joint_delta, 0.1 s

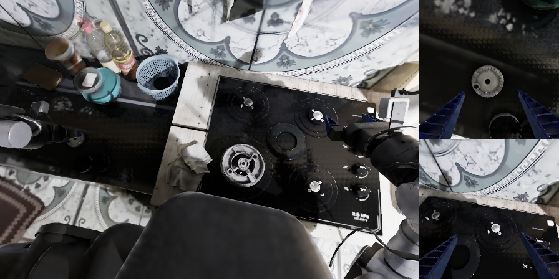R joints -18 -46 -29 -131 -59 90 -81, 444 -322 280, 80 21 -56, 24 -97 -2, 103. L joints 18 69 24 -98 68 71 76, 290 566 66, 33 11 -94, 33 -94 0, 86. Camera 139 -1 800, 31 6 -95, 19 -98 0

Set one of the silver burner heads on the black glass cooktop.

L499494494511498491509500
